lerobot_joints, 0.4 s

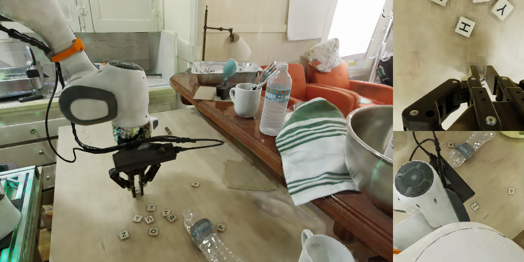R joints 10 -2 -22 -161 -2 159 -101, 362 -74 23, -1 0 -100, -100 -1 1, 17. Camera 280 -588 474, 40 79 -46, 90 -43 3
{"j1.pos": 9.9, "j2.pos": -2.0, "j3.pos": -21.7, "j4.pos": -161.2, "j5.pos": -2.4, "j6.pos": 159.0, "j7.pos": -101.3, "grip.pos": 19}

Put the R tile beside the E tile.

{"j1.pos": 10.8, "j2.pos": -0.5, "j3.pos": -21.7, "j4.pos": -161.4, "j5.pos": -1.3, "j6.pos": 161.3, "j7.pos": -101.0, "grip.pos": 0}
